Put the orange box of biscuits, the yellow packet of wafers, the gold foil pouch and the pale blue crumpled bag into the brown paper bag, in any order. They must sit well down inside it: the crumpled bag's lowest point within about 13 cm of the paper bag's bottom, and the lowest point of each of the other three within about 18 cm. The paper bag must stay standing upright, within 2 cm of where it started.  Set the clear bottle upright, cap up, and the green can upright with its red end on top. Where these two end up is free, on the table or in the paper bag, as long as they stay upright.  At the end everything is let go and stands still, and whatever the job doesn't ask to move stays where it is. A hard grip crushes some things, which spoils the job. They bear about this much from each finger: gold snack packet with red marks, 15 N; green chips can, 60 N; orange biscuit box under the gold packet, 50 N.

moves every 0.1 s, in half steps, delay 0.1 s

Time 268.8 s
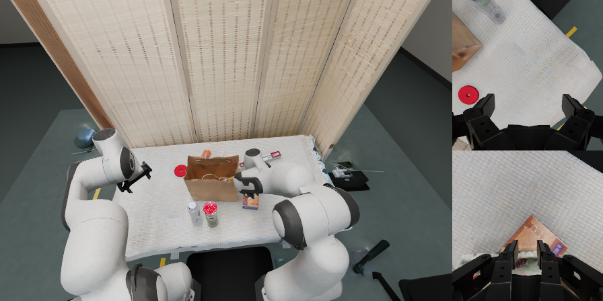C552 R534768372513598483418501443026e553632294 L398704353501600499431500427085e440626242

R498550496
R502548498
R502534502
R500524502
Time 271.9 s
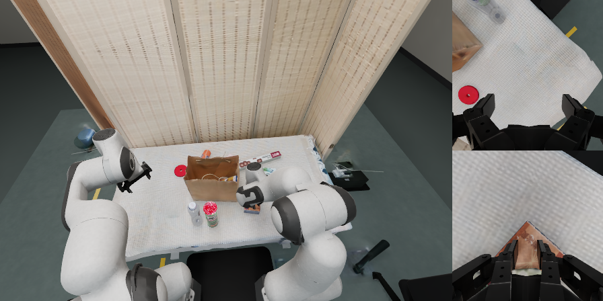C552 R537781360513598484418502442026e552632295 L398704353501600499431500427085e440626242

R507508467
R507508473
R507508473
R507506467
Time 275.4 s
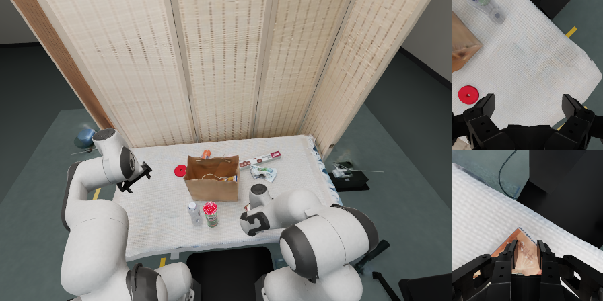C552 R539781332513598484418501442026e554626276 L398704353501600499431500427085e440626242

R500506478
R500506476
R501506472
R501504472
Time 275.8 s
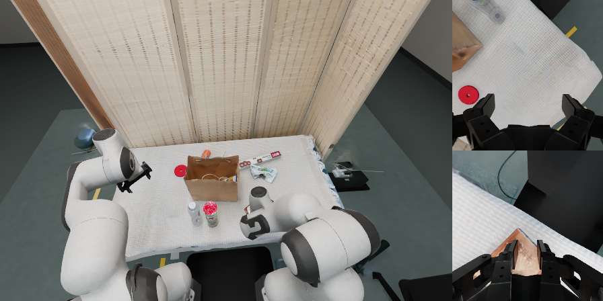C552 R539781329513598485418501442026e554626274 L398704353501600499431500427085e440626242

R500504476
R500504484
R501506490
R501506492
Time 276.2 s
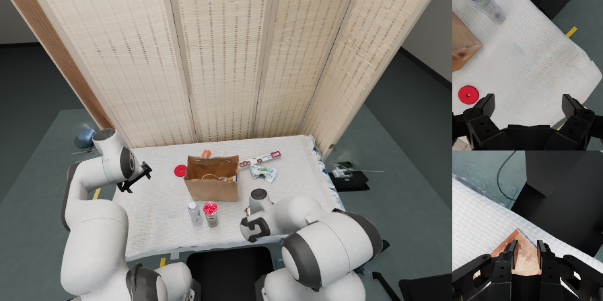C552 R539781327513598485418501442026e554625272 L398704353501600499431500427085e440626242

R501508492
R500500500500500500500
hold
R500498500
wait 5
R500480500
R500460500
R496440502500492502518
R490438501500482504518
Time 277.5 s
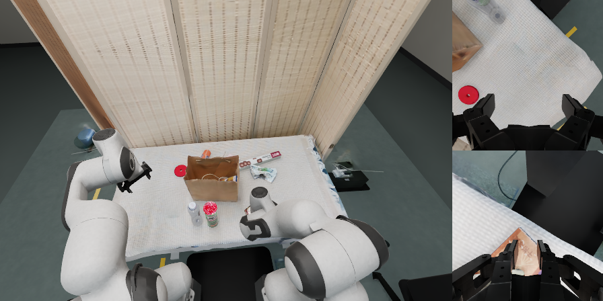C552 R539776327513598485419502442027e555625266 L398704353501600499431500427085e440626242

R475452514499452512516
R465464527498428516507
R456476534500416518500
R457484532500412518500
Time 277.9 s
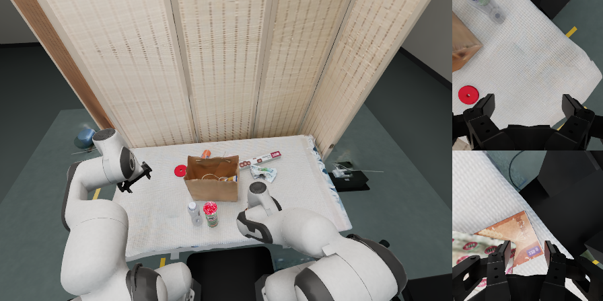C552 R533766331510599490449496414044e557625256 L398704353501600499431500427085e440626242

R455494530502412516500
R455504530503414514500
R455514530505414513500
R457520530505416511500
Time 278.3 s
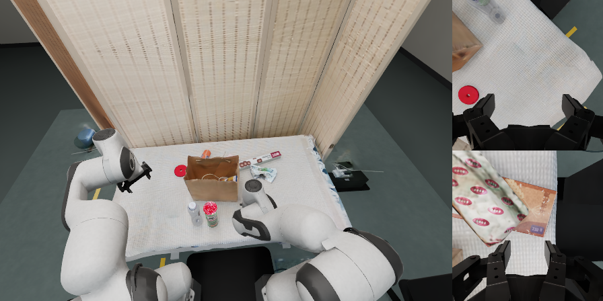C552 R523765337504600497514496401044e558625260 L398704353501600499431500427085e440626242

R470520523505440509500
R480514516504462504500
R493506505502482502500
hold
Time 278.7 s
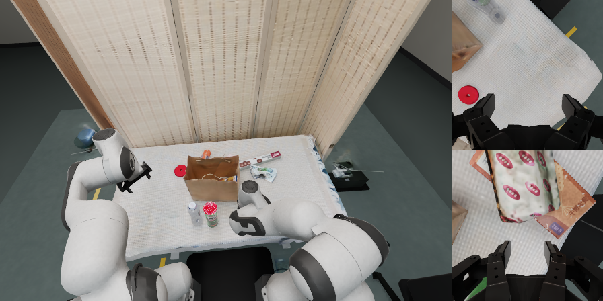C552 R518768340499600501551501414044e556625267 L398704353501600499431500427085e440626242

hold
hold
hold
R502520498
R504538498
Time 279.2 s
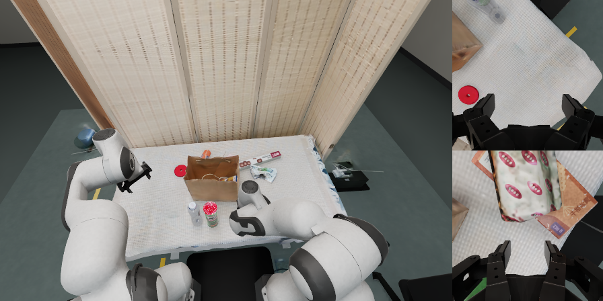C552 R518768340499600501552501414044e555625268 L398704353501600499431500427085e440626242

R506554499
R506552501
R513534507
R521518514
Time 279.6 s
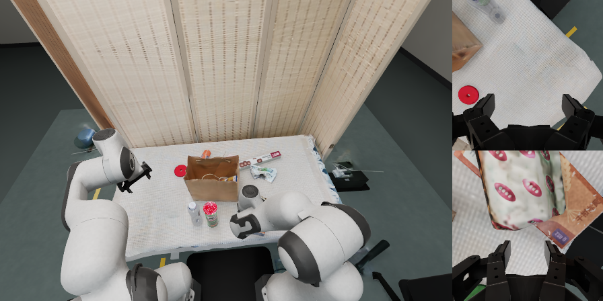C552 R519778340499600500552501414044e551626277 L398704353501600499431500427085e440626242

R526504519
R528500519
R526500517
R528500519
